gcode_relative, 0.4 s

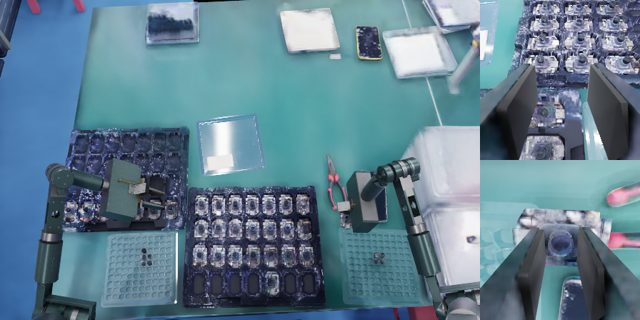R 449 -376 49, -1 10 -100, 100 -4 -2, 20. L 488 178 157, -2 -75 -66, -100 3 0, 31. Camera 31 -48 1245, 46 -1 -89, -5 -100 -2

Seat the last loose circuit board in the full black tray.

T1 G91 G1 X0.1 Y1.5 Z15.3 A0.0 B0.0 C0.0 S7.4
T2 G91 G1 X0.0 Y0.0 Z0.0 A0.0 B0.0 C0.0 S31.4
